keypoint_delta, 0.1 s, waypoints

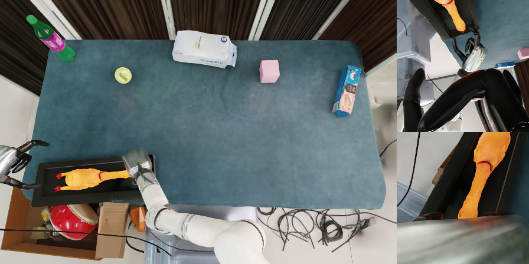R -259 822 59, -53 76 -37, -44 13 89, 65, tips -20 83 130, -31 138 143, -31 76 88, -43 82 70, -59 83 59. L -457 632 66, 76 65 -3, 18 -16 97, 104, tips 31 65 137, 45 159 139, 41 79 87, 54 82 72, 65 80 56. Camera 899, -2 97 25, 100 2 0

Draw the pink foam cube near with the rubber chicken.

R494519497498504507503501500t500499501 L500500499500500502501501502
